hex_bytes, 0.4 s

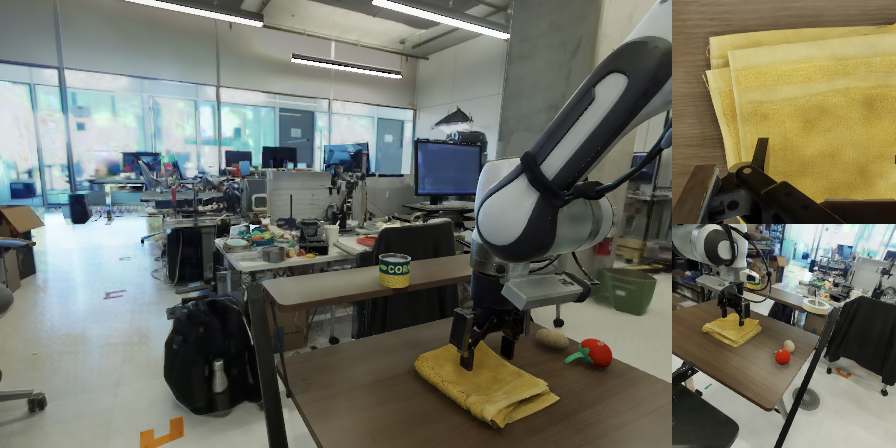R 268 335 543, 0 100 -1, -92 0 -40, 89. Camera 379, 0 18 98, 100 -3 0

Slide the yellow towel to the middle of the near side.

7C2877982800800800000
